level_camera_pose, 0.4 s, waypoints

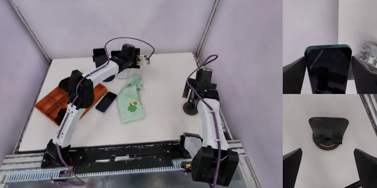R 286 673 458, 30 71 64, 93 -6 -36, 86. L -75 689 787, 27 50 82, 1 85 -52, 71. Camera 835, 0 82 58, 100 0 0
R571668364530571564593494464086 L481672447527550582501585448071

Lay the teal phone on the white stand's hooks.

L481685447527552581502584446030
